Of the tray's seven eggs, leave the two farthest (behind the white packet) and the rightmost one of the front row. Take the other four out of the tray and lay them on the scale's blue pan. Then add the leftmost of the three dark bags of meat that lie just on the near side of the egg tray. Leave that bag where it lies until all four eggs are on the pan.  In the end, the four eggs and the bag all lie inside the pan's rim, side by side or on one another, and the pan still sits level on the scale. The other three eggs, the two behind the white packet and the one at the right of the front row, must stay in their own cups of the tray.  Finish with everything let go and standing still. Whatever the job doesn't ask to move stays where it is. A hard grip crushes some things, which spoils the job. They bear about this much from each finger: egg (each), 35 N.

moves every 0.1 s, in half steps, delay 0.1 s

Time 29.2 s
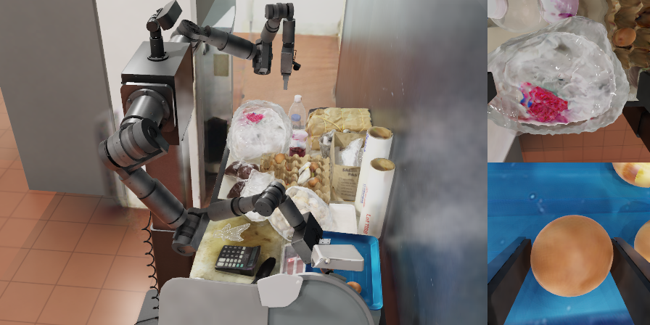C534 R565804549554581478475490404043e460786584 L544746754500600499486499401080e522726804

hold
R500498500500500500515
R500494500500500500515
R500484500
R500474500e512498479
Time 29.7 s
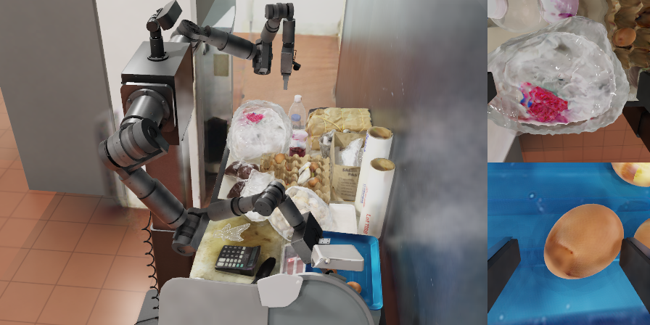C534 R565803549554581478475490404057e460785584 L544746754500600499486499401080e522726804

R502470500e515498474
R502470496
R502470498
R502468500
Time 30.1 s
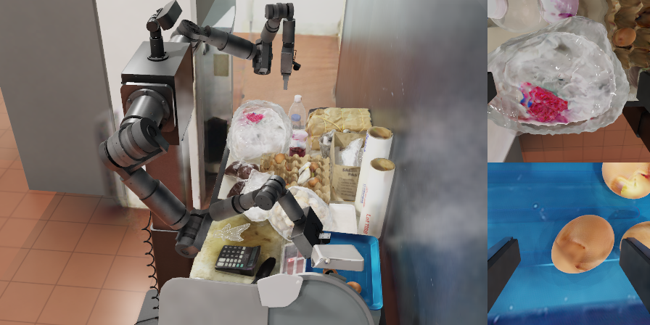C534 R565797549554581478475491404057e463785581 L544746754500600499486499401080e522726804

R502468500
R502482500
R502494500e503500488
Re501502488
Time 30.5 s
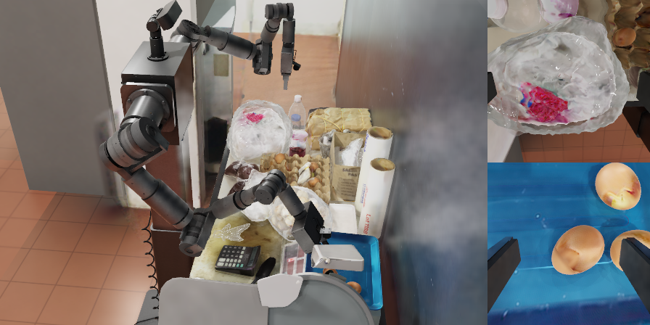C534 R565793549554581478475490404057e465783581 L544746754500600499486499401080e522726804

hold
hold
hold
R510498517500494500500e502498502
R531494561502482496500e507496507
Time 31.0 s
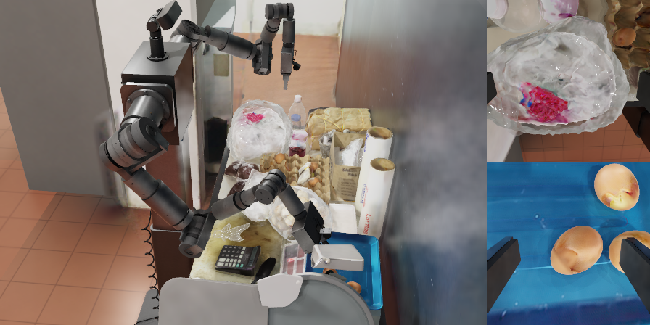C534 R566793550555581478476490403057e466783580 L544746754500600499486499401080e522726804

R555486623501466494500e512492515
R566482684501450492500e518486522
R565474734503436488500e521484530
R548474774503428488500e524480534
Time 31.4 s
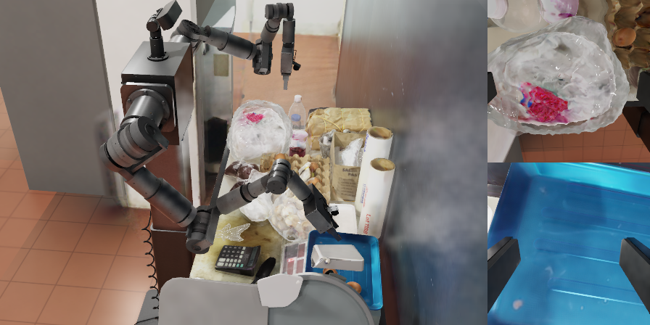C534 R579789587564577502512492401057e469781584 L544746754500600499486499401080e522726804

R520476802503424490500e528476537
R485480813503422490500e528472539
R449488807503422492500e526472537
R416504787503426494500e526472537
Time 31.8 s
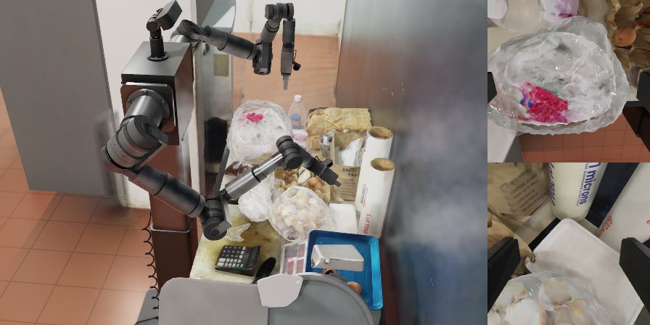C534 R576785654556571542565493424057e474776592 L544746754500600499486499401080e522726804

R398516752502432496500e524472534
R388530713498440500500e524470534
R390540673498450500500e523470530
R402542633498458500500e519474524
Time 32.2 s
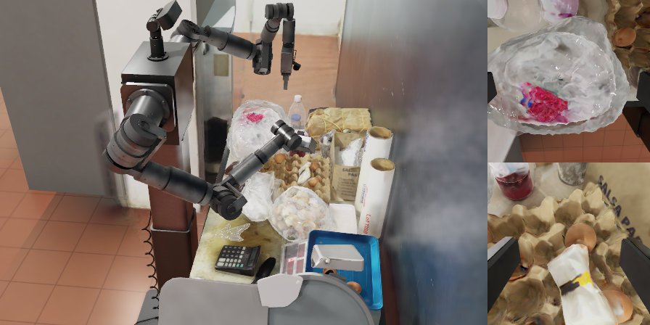C534 R553790702533569564592492461057e479770599 L544746754500600499486499401080e522726804

R418546597494468503500e516476522
R439540569494476503500e514478519
R459528545496484500500e509486511
R478518520498492500500e505494506
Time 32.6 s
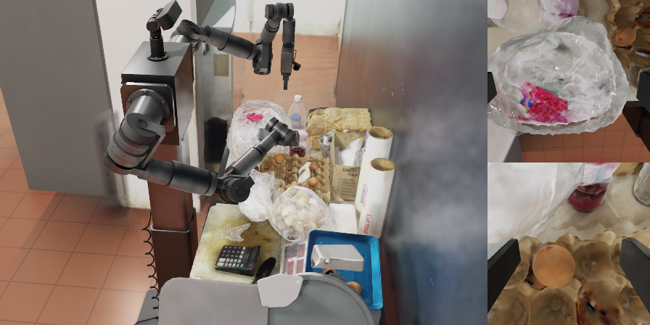C534 R539799718519572567598493480057e482766602 L544746754500600499486499401080e522726804

R491508507e502498500
hold
hold
hold
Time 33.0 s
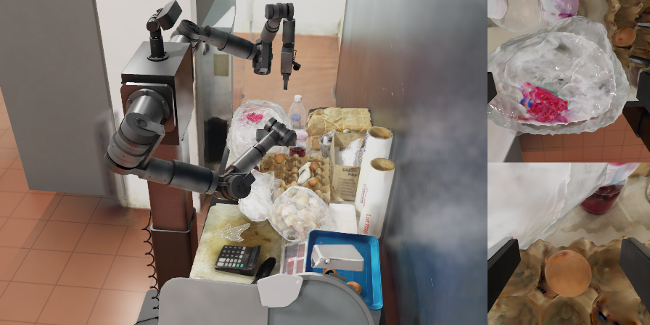C534 R538800719518572567598493482057e482766603 L544746754500600499486499401080e522726804

hold
R504530504e492506503
R507586507e477518511
R503600506e473520511
R494554501e485512506
R496514500
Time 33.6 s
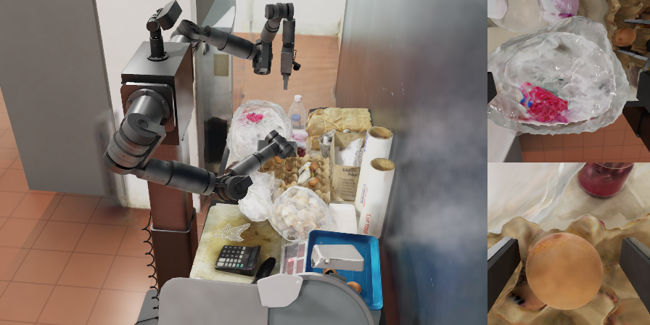C534 R539815720518572567598493481057e479768604 L544746754500600499486499401080e522726804

R500500500
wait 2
R500500500500500500495
R500500500500500500495
R500500500500500500492
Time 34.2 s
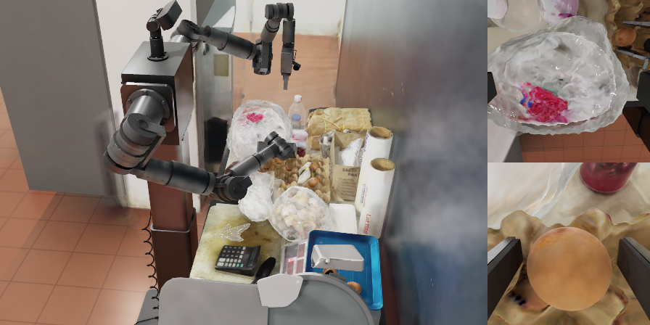C534 R539815720518572567598493481054e479768604 L544746754500600499486499401080e522726804

R500500500500500500492
R500502500500500500492
R498500500500500500492
R500500500500500500492
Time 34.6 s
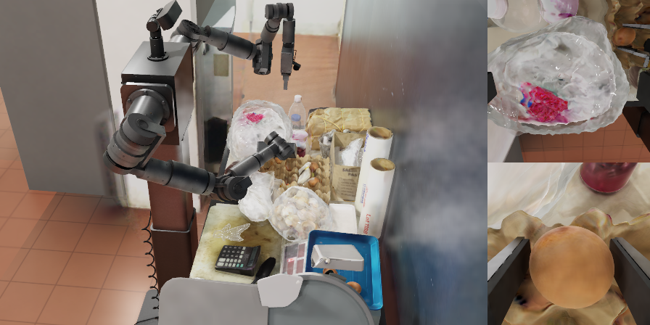C534 R539814720518572567598493482044e479768604 L544746754500600499486499401080e522726804

R500500500500500500495
R500500500500500500495
R500500500500500500506
hold
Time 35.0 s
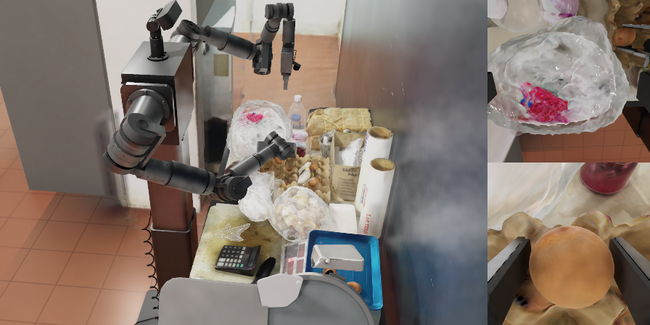C534 R539814720518572567598493482044e479768604 L544746754500600499486499401080e522726804

hold
hold
R500466500e510492497
R500404496e527478491
R503392494e531474491
